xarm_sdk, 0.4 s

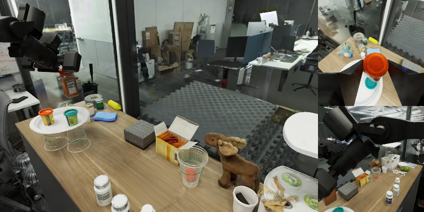R 484 343 324, 65 44 -62, 57 -82 0, 41. Camera 223 -361 510, 65 61 -44, 68 -73 -1
arm.set_servo_cartesian([484.1, 342.7, 324.3, 179.6, -51.5, 34.8])
arm.set_gripper_position(405)

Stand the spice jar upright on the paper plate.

arm.set_servo_cartesian([462.0, 400.4, 273.6, 179.5, -48.4, 41.2])
arm.set_gripper_position(348)
